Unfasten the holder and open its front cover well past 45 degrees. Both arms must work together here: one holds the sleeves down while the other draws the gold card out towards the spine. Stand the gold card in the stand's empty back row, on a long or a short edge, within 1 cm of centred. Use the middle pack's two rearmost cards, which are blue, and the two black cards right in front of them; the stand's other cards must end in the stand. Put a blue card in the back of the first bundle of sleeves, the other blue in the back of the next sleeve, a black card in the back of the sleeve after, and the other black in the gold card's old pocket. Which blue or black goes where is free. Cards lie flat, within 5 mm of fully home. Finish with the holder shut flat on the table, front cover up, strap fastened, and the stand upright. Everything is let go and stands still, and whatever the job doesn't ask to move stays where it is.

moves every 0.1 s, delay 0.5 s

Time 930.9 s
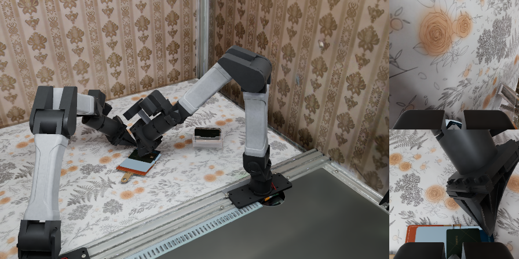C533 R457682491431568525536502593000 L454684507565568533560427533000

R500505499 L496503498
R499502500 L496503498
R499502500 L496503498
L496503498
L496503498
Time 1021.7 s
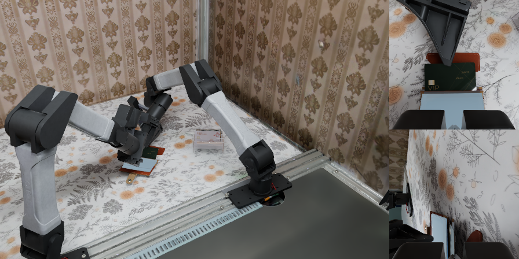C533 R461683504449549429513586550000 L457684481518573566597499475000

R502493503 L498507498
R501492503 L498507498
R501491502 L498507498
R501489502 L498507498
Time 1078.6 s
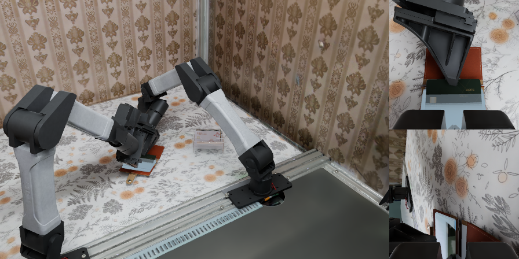C533 R460684494454550427512585551003 L456685478516576563597500476000

R501501501 L503486500505500498500
R501501501 L503489500505501498500
R501501501 L503491500504501498500
R501501501 L503493499503501499500
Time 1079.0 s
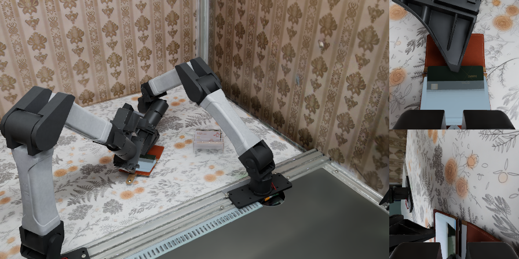C533 R460684494454550426512586551003 L455686474515578561597500476000

R501501501 L503493499
R501501501 L503494499
R501501501 L503496499
R501501501 L502497499
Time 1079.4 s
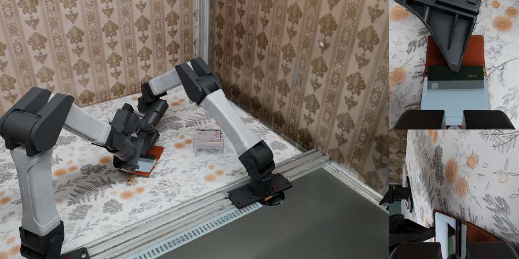C533 R460684494454550426512586550003 L455687474515576563597500476000

L502498499
L502499498
L502501498
L502502498
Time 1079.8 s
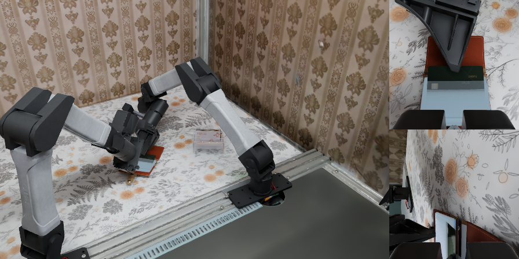C533 R460684494454550427512586551003 L455687474515576564597500477000

L502503498
L502504498
L502504498
L502504497
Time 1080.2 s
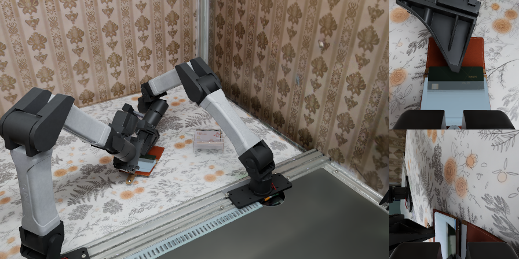C533 R460684494454550427512585551003 L455687475516575565597500477000

L502504497
L502504497
L502504497
L502504497
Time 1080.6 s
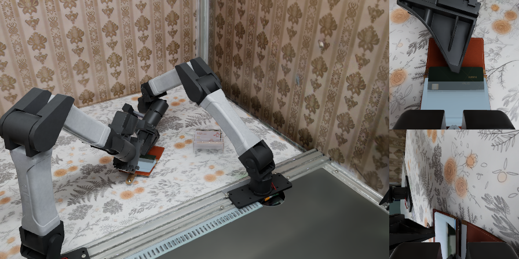C533 R460684494454550427512585551003 L455687475516574565597500477000

L502504497
L502504497
L502504497
L502504497
L502504497
L502504497
L502504497
R500500501500500500514 L502504497
R500500500500500500508 L502504497
L502504497
L502504497
L502504497
L502504497
